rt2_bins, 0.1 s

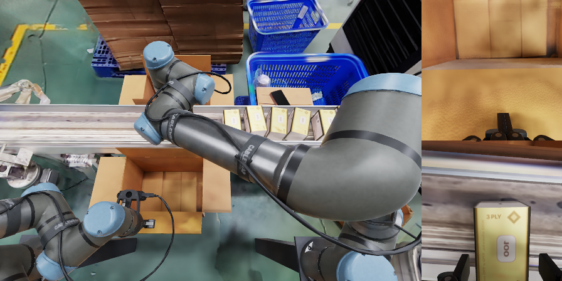R 497 36 112, 1 0 -100, 9 -100 0, 75. L 117 145 0, 0 -1 -100, 0 -100 1, 0. Camera 99 -99 802, 40 0 -92, 1 -100 0

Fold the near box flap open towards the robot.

0 128 128 126 128 128 128 38 123 128 116 128 128 128 255
